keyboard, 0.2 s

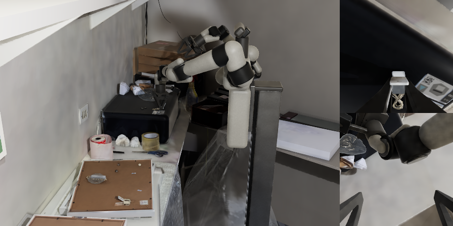R 68 423 2056, -78 62 8, -42 -43 -80, 90. L -51 728 2091, 0 100 -1, 38 -1 -93, 15. Camera 905, 0 34 94, 100 0 0

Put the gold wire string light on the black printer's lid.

L> f3 x15
